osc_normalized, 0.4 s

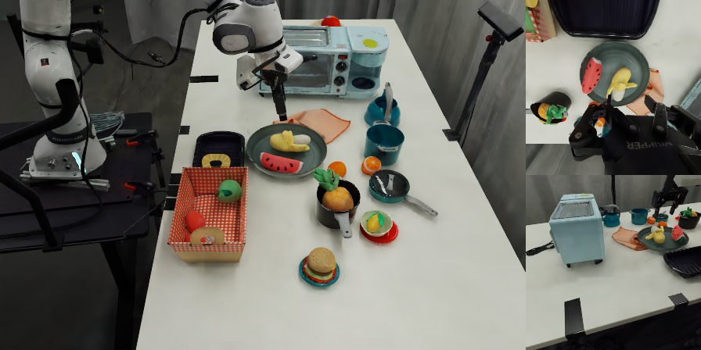R 614 -60 155, 19 0 -98, 13 99 2, 75. Camera 372 -1124 924, 12 72 -69, 99 -17 0

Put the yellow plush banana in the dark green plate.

[-0.001, -0.003, -0.006, -0.007, 0.003, 0.004, -0.73]
